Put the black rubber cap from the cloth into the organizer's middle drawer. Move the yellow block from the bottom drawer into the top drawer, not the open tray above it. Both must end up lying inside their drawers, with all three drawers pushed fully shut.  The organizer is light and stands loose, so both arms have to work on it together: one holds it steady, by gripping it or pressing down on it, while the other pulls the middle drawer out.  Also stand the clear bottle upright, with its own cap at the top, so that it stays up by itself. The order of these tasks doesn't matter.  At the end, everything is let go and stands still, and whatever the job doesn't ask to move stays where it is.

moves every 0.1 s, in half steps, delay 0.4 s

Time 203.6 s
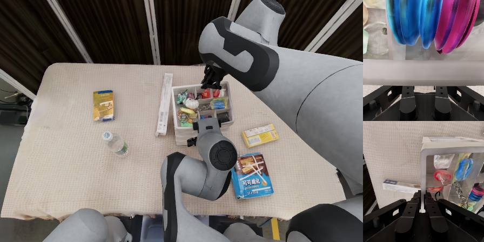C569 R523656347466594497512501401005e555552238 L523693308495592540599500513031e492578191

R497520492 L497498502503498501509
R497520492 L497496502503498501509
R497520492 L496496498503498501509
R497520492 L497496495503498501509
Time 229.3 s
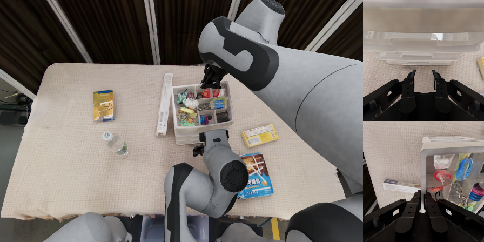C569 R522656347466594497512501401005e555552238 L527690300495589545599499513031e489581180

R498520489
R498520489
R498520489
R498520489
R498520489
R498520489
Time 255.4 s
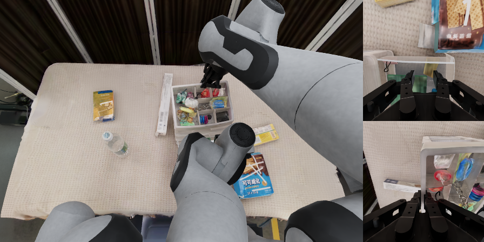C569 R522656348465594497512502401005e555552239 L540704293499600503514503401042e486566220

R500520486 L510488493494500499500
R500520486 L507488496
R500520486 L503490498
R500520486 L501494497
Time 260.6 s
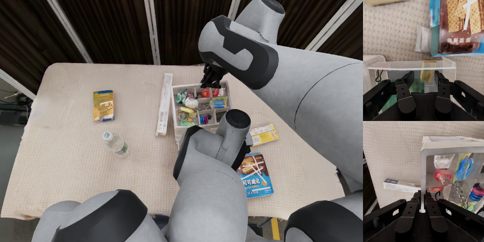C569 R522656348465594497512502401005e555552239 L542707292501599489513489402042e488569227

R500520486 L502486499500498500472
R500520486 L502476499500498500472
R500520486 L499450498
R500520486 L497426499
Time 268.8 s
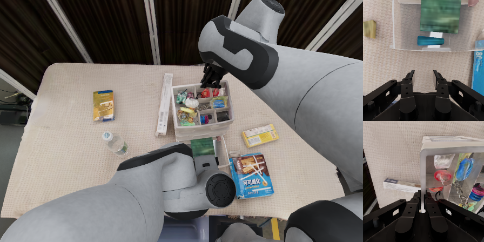C569 R522656348465594497513502401005e555552239 L522698265497599513599501515036e454550226

R500520486496504498495 L498496566519500500500
R500520486496504498495 L494494578523498499500
R500520486496504498495 L493496588526498500500
R500520486496504498495 L493498593529498500500
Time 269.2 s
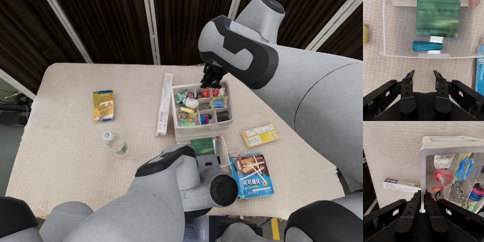C569 R522656348465594497513502401005e555552239 L523702270496598517599502514036e463552224

R500520486496504498495 L497498569523498499500
R500520486496504498495 L498500570524498501500e551524469
R500520486496504498495 L497500569524498501500e557528463
R500520486496504498495 L499498558522500500500
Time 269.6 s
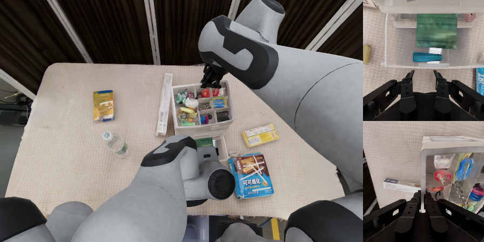C569 R522656348465594497513502401005e555552239 L521702283495596528599501514036e467554223

R500520486496504498495 L498498556522500500500
R500520486496504498495 L499498550519500500500
R500520486496504498495 L499496546516498499500
R500520486496504498495 L500494540513498498500
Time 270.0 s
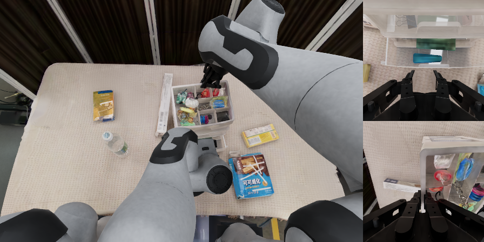C569 R522656348465594497513502401005e555552239 L519702293493593537599502515036e473557221

R500520486496504498495 L500494533512498497500
R500520486496504498495 L500492529511498498500e521516481
R500520486496504498495 L500492519509498496500
R500520486496504498495 L501492516507498496500
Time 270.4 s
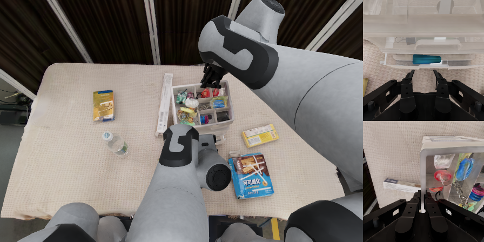C569 R522656348465594497513502401005e555552239 L519703300492590543599502514036e479561218

R500520486496504498495 L503492515505498497500
R500520486496504498495 L503492515
R500520486496504498495 L501490516
R500520486496504498495 L500490519
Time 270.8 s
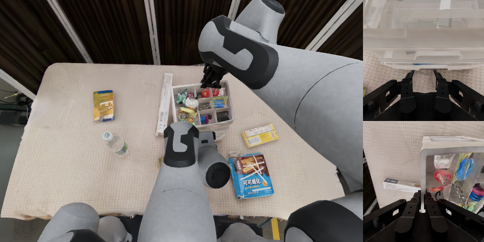C569 R522656348465594497513502401005e555552239 L518703303491588547599502514036e483563217

R500520486496504498495 L501490516
R500520486496504498495 L502492511
R500520486496504498495 L502492511
R500520486496504498495 L502492511
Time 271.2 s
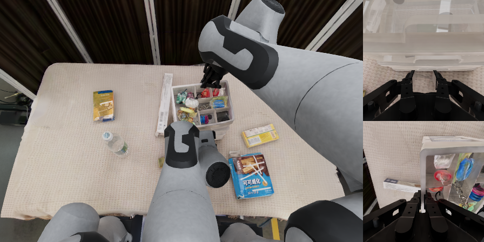C569 R522656348465594497513502401005e555552239 L518703305491587548599503514036e484564217

R500520486496504498495 L502492511
R500520486496504498495 L502492511
R500520486496504498495 L501492509
R500520486496504498495 L501492509
R500520486496504498495 L504490502
R500520486496504498495 L504488495
R500520486496504498495 L507484478499498496500
R500520486496504498495 L511480462498498494500
R500520486496504498495 L516468454497498495495
R500520486496504498495 L512460449494498494495
R500520486496504498495 L508446454490496495495
R500520486496504498495 L504432462487494494500
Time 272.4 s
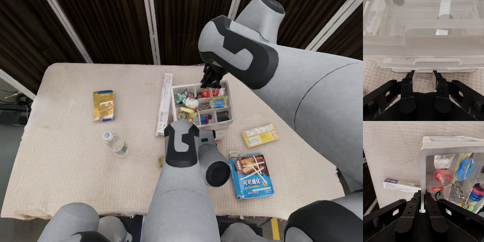C569 R522656348465594497513502401005e555552239 L519702305491587548599502514036e483564216

R500520486496504498495 L503414467484494494500
R500520486496504498495 L504400473481496493500
R500520486496504498495 L505406475480500494500
R500520486496504498495 L504422473478500495500
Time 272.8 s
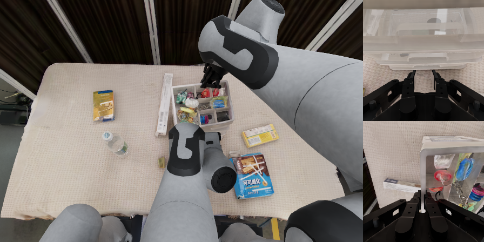C569 R522656348465594497513502401005e555552239 L522696303492586550599502514031e478560214

R500520486496504498495 L499450477480500494500e352462613
R500520486496504498495 L494470483482500495500
R500520486496504498495 L491488489485500495500
R500520486496504498495 L490496495491498497500
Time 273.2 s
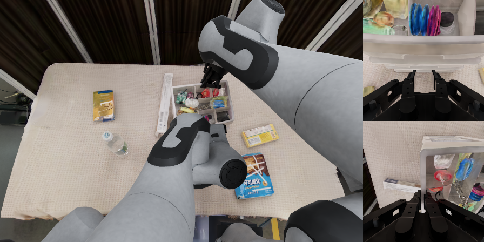C569 R522656348465594497513502401005e555552239 L524681304492588547599501515031e464553219

R500520486496504498495 L489502498493500500500
R500520486496504498495 L489504498
R500520486496504498495 L490506495e503500491
R500520486496504498495 L489508498e508500487
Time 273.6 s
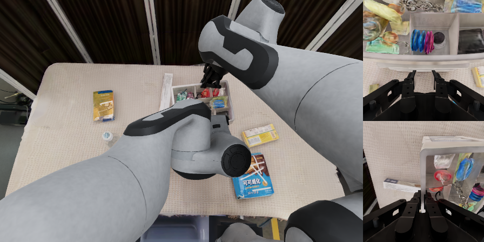C569 R522656348465594497513502401005e555552239 L524676305494590542599499515031e453550227

R500520486496504498495 L489508502
R500520486496504498495 L492508498
R500520486496504498495 L492510498
R500520486496504498495 L490510495
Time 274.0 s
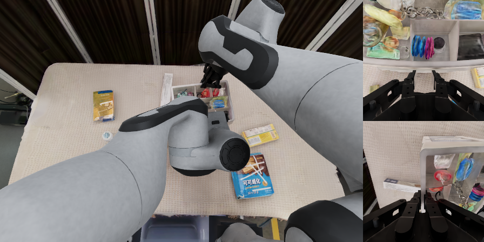C569 R522656348465594497513502401005e555552239 L524676307494591541599500515031e452550227

R500520486496504498495 L491510494
R500520486496504498495 L490510492
R500520486496504498495 L492510491
R500520486496504498495 L492510491
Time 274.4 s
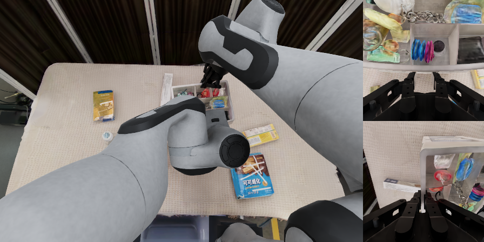C569 R522656348465594497513502401005e555552239 L524675307494591541599500515031e453550226

R500520486496504498495 L492510491
R500520486496504498495 L493510490
R500520486496504498495 L496508493
R500520486496504498495 L499504496
R500520486496504498495
R500520486496504498495
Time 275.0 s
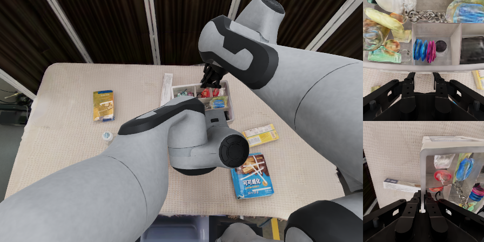C569 R522656348465594497513502401005e555552239 L523676307493591541599501515031e454550226

R500520486496504498495
R500520486496504498495 L501500504
R500520486496504498495 L499500510
R500520486496504498495 L499500517
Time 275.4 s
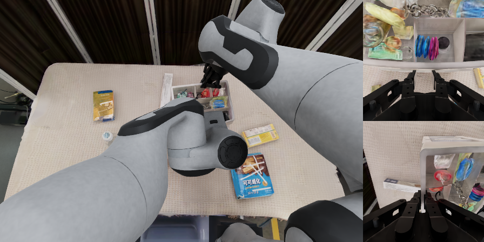C569 R522656348465594497513502401005e555552239 L523677306494591540599500515031e454550226

R500520486496504498495 L498502523
R500520486496504498495 L497502521
R500520486496504498495 L498500523
R500520486496504498495 L501500521
R500520486496504498495 L504498517
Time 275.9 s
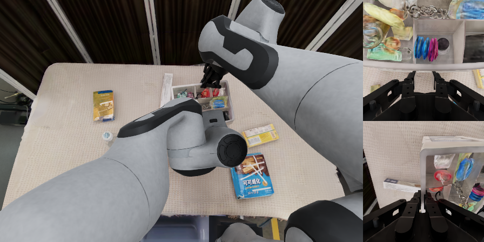C569 R522656348465594497513502401005e555552239 L523677307494592539599500515031e455550225

R500520486496504498495 L506496513
R500520486496504498495 L505494511
R500520486496504498495 L504494509
R500520486496504498495 L504494509
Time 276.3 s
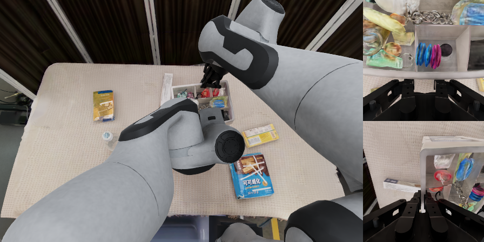C569 R522656348465594497513502401005e555552239 L522678309494592540599500515031e458551223

R500520486496504498495 L503494508
R500520486496504498495 L502494506
R500520486496504498495 L502494506
R500520486496504498495 L502494506
